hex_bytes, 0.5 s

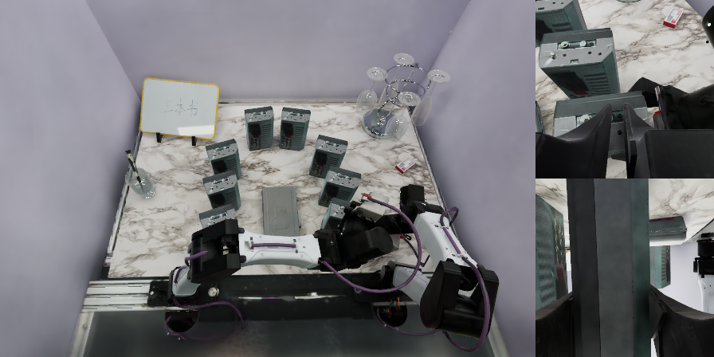R 250 840 332, -68 71 19, -29 -1 -96, 59. L 251 749 334, 37 25 90, 92 2 -38, 14. Camera 940, 1 87 50, 100 -1 0

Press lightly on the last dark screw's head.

8008008008008008007767D67DE7F9800800800FFF
